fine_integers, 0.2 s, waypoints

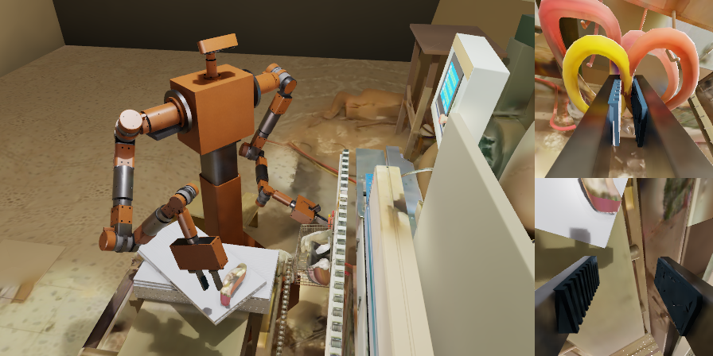R 510 -401 238, 38 5 -92, 83 43 37, 44. L 443 226 81, 78 47 -42, 60 -76 25, 8. Camera 1233 -819 1195, -62 55 -56, 67 75 0
51013,-40113,23752,14953,23878,3641,4422,44332,22556,8069,-23212,-10093,-16051,780

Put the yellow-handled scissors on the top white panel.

51090,-40848,23844,15085,23679,3469,4421,44336,22551,8065,-23211,-10117,-16059,0
